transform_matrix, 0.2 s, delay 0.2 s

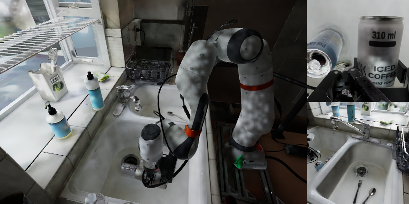R 405 263 -120, -2 0 -100, 12 99 0, 57. Camera 308 615 666, 19 -74 -64, -97 -25 0
matrix: -0.993 0.121 -0.015 0.405 0.121 0.993 0.004 0.263 0.016 0.002 -1.000 -0.120; gripper: 0.057

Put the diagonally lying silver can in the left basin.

matrix: -0.988 0.150 -0.039 0.418 0.150 0.989 0.010 0.299 0.040 0.004 -0.999 -0.217
